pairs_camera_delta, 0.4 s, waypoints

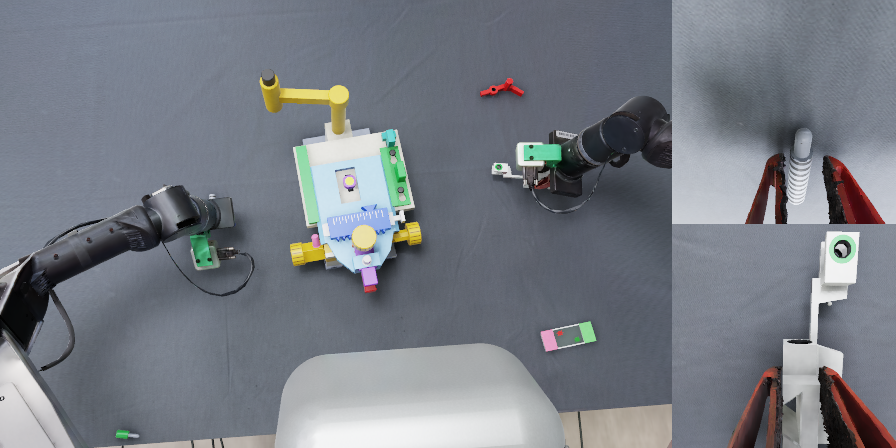R 362 -80 1032, -26 25 93, 8 -96 28, 18. L -225 -17 1059, 1 0 100, -99 13 1, 24. Camera 1035, 0 -26 -97

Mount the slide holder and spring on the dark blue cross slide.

R: position x=+0 y=+0 z=+0 rotation rx=-0.1 ry=+0.0 rz=+0.1 grip=-18 | L: position x=+1 y=+0 z=+2 grip=-4
